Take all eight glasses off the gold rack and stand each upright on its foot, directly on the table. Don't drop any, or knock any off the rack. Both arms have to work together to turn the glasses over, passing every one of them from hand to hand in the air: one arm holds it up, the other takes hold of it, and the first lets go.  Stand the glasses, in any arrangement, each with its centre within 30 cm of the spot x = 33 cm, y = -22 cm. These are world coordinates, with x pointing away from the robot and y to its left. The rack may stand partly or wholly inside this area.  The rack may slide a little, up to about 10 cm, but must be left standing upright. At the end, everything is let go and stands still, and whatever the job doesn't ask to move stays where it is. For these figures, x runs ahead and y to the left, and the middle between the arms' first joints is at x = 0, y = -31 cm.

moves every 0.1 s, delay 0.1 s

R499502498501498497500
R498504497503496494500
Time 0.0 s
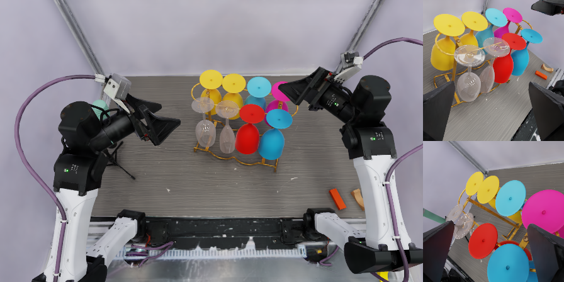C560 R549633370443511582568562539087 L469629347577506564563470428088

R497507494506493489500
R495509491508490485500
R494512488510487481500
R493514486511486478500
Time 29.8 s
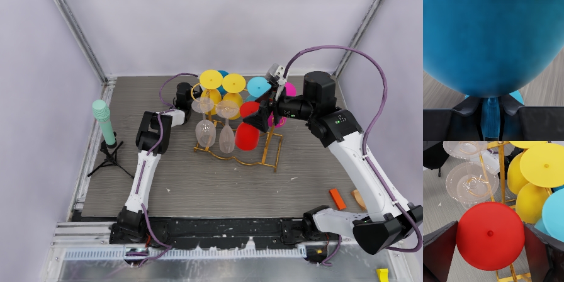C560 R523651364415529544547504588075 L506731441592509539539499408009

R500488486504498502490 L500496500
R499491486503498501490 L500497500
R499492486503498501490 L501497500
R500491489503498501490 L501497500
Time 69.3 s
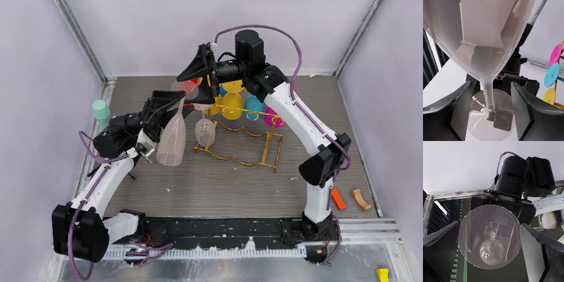C560 R476625361402505483507599489070 L482622348594467496532594490046

hold
L500501500500500501460
L500501500500500501460
L500501500500500501467
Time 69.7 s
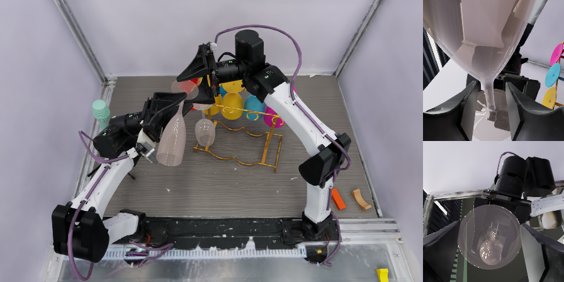C560 R476625361402504483506599490070 L482621348594467497533594490009

L500502500500500501492
L500502500500500501493
L500502500500500501493
R500500500498500500518
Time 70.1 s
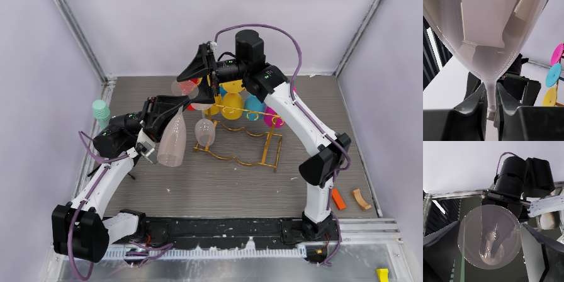C560 R476625361402504483506599491070 L482621348594467497533594490009

R500500500498500500518
R500500500498500500517
hold
R501498499
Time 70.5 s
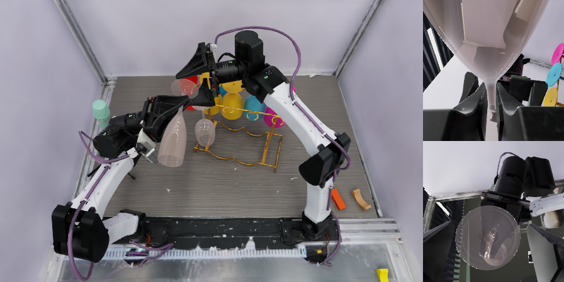C560 R476625362402505483507599486086 L482622348594467497532594491009

hold
hold
R505498507503502501500 L500500497
R510499515502504500500 L500500496
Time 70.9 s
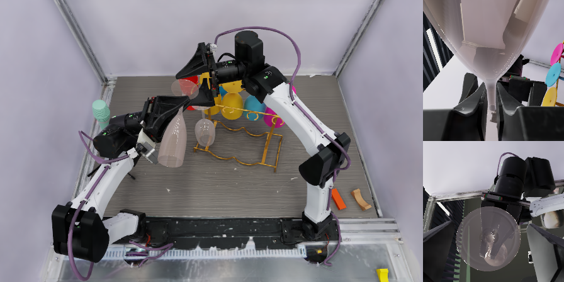C560 R476625362402504483507599487086 L482622348595468496532594491009

R517499519502506500500 L495498499496497497493
R523499522501508500500 L491497502493494494493
R524500518503508499500 L486498512487489491493
R524499510505508499500 L483501523482485487493
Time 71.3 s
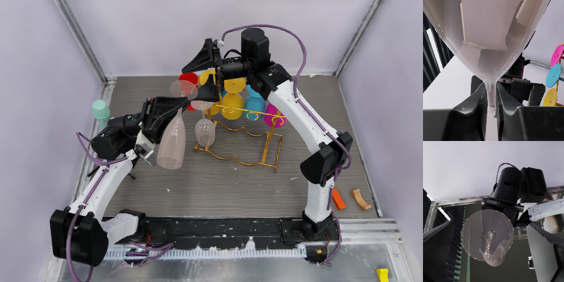C560 R480628370401505490507599485086 L481620346594466498533594490009

R524493500509508499500 L480507539478482485493
R524490494512509499500 L478513551475479484493
R523490492514509498500 L476520558475479485493
R521494492515509497500 L475524559476479486493
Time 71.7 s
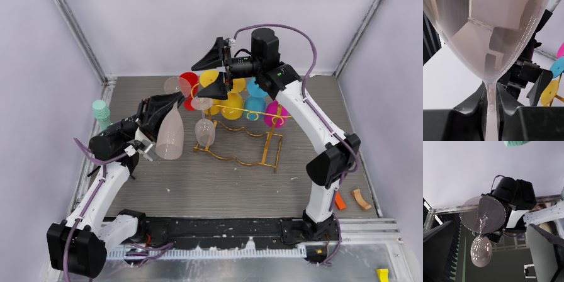C560 R486627371400506498507599492086 L477621354589458518546586479009

R516498495512508496500 L478521547482482488493
R513503496512508495500 L479525546483483489493
R512504496512508495500 L479529544484484490493
R512505495512508495500 L479529542485485490493
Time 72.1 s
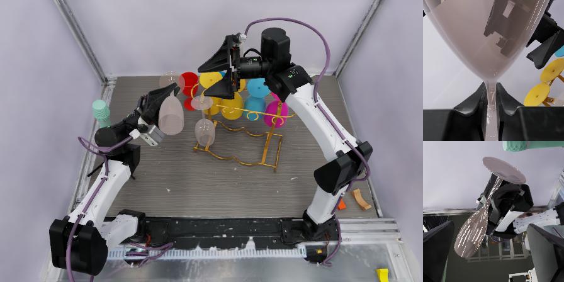C560 R490627369401509505509600504086 L473627366581455538556578472009

R513503494514508495500 L479533541485485491493
R513501493515508495500 L479534539486486491493
R513501493516508495500 L478535538486486491493
R511501494512507496500 L482525528490489493493
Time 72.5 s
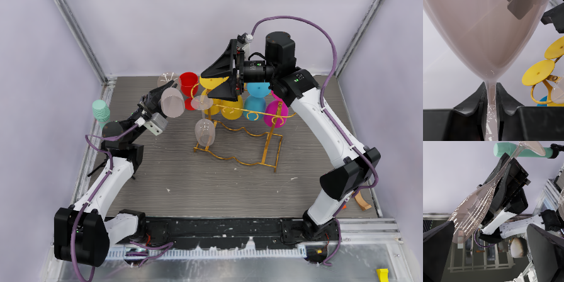C560 R492628368401512513513598515086 L469637378573458554564570468009

R509502494512507495500 L482525525491489492493
R508503494513507495500 L482526523491489491493
R508505493515507494500 L481533527489489490493
R508503493512506495500 L483528522491491491493
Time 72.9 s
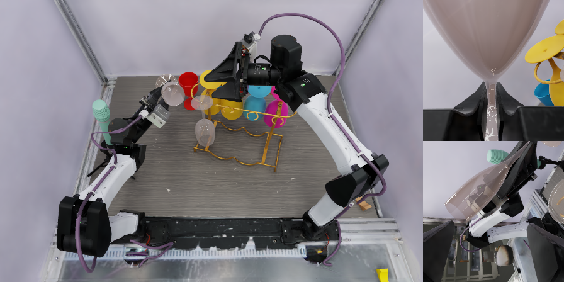C560 R495629368403513521518595525086 L465646386565462566571563467009

R506502492514505495500 L482525520493491491493
R505502491515505495500 L481522519494490490493
R505505490516506494500 L480526521494489489493
R504502492513505495500 L483521517495491490493
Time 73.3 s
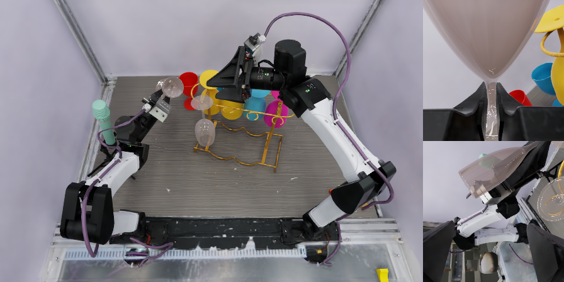C560 R496631366405515527524591535086 L462657394557467575577554466009

R504500493515505495500 L482522516495490490493
R504500494516506495500 L481520516496490489493
R503504494517506493500 L479523519496489488493
R502502495515505495500 L483520514497491490493
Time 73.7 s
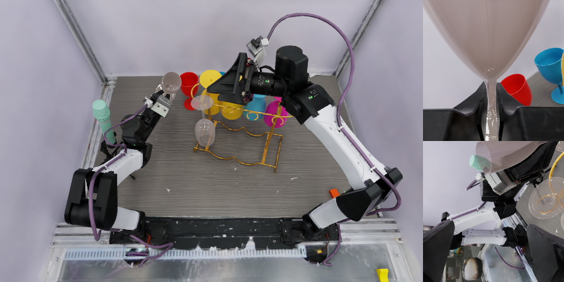C560 R497633364407516533530585543086 L458667401548472583583546468008

R502499497516505495500 L482521514497490490493
R503501498517506494500 L482517514498490489493
R502501498519506494500 L481521517498489488493
R502498498517505495500 L484515514499491490493
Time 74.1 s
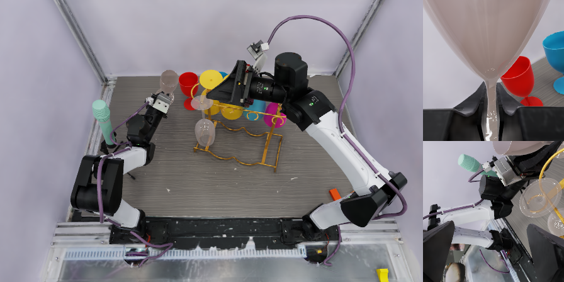C560 R497635364410518539537577552086 L454679407538479590588537472008

R501496500517505495500 L484513514500491489493
R500496502518506494500 L483508515501490489493
R499498502519506493500 L482511519501489488493
R500498501516505494500 L485504517502491489493
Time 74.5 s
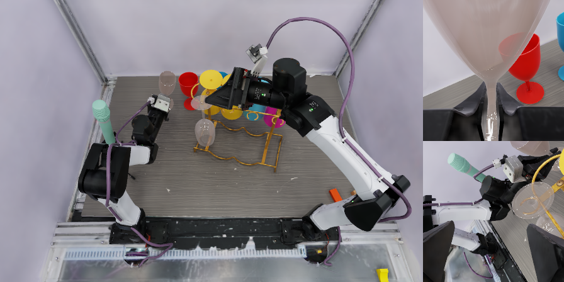C560 R497637363412518544544567560086 L451692412528488595593529477008

R500498503517505494500 L486501519504490489493
R500497506517505493500 L486499521505490488493
R498499506518505491500 L485504525504489487493
R498496505515504493500 L488501519504491489493
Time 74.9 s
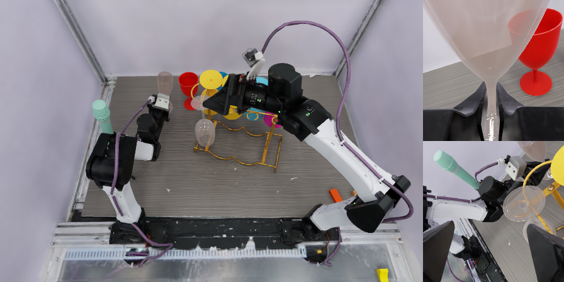C560 R496639364415519549550556566086 L447702418517494598596521484008

R497498507515504492500 L488502518504491489493
R496500509515504491500 L488502520504490489493
R494502511516504489500 L488509525503489488493
R493502509513503491500 L490506520503491489493
